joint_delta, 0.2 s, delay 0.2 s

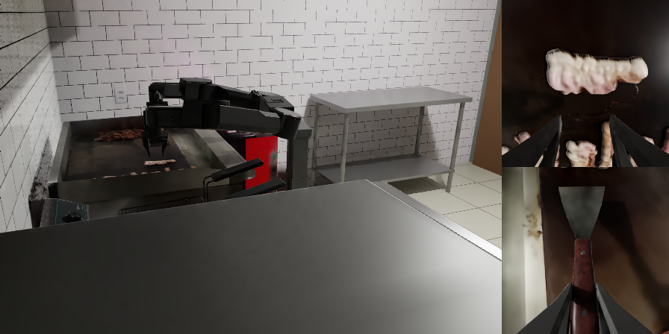R joints -99 30 93 -52 -110 70 69, 657 -125 474, -2 60 -80, 100 4 1, 24. L joints 107 -33 -111 58 104 -62 -77, 653 220 424, 2 -14 -99, -99 -11 0, 50. Torso joints 100. Base. Camera 515 1983 995, -14 -93 -34, -99 14 0

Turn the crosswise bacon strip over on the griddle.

R502477541546481530498476
